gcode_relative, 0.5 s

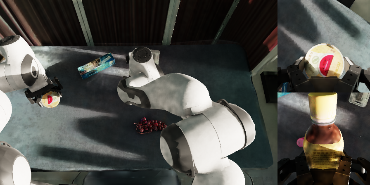R 552 -17 137, 18 6 -98, 25 -97 -1, 54. L 397 350 227, -21 -13 -97, -59 81 2, 76. Camera 21 -37 1142, 43 1 -90, 5 -100 1

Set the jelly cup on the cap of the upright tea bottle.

T1 G91 G1 X-12.2 Y23.3 Z10.0 A4.0 B-11.6 C14.7 S39.7
T2 G91 G1 X34.2 Y-37.0 Z12.4 A-0.1 B0.0 C-0.1 S76.0
